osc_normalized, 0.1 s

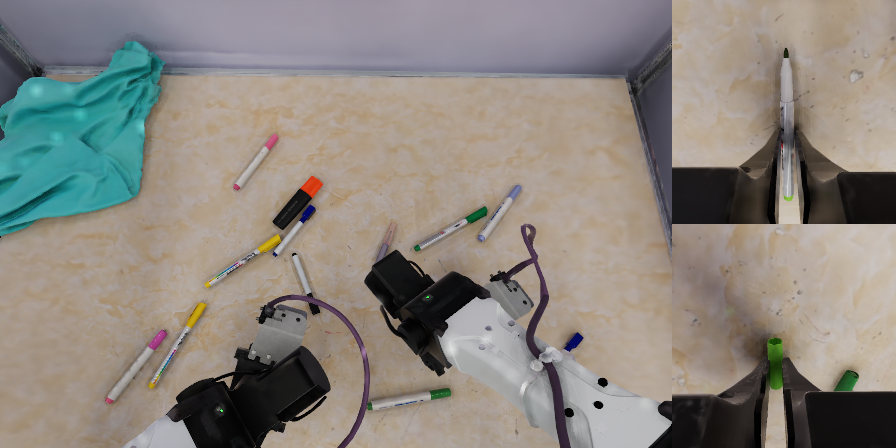R 253 -163 17, 14 -37 -92, -87 -49 7, 11. L 181 90 17, 37 -3 -93, -26 -96 -7, 9. Camera 163 -17 747, 36 1 -93, 1 -100 -1

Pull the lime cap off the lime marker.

[-0.007, -0.003, 0.000, -0.006, 0.006, 0.000, 1.00, 0.002, -0.002, 0.000, 0.000, 0.000, 0.000, 1.00]
